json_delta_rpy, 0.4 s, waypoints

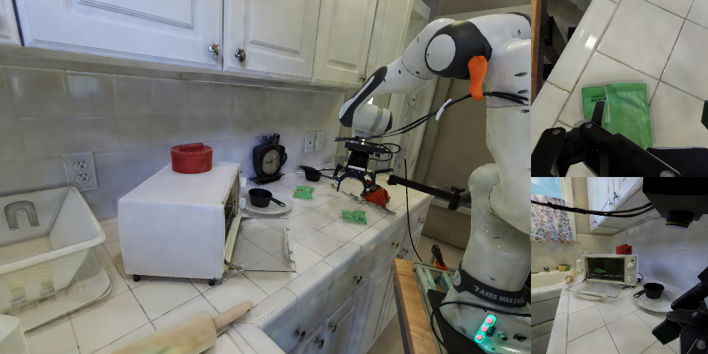R 324 -300 91, 7 53 -85, 100 -2 6, 88. Camera 348 647 435, 29 -90 -31, -94 -33 6

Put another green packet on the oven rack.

{"arm": {"position": {"x": -24.4, "y": -38.8, "z": -10.1}, "rotation": {"roll": -4.0, "pitch": 4.0, "yaw": 5.1}}}
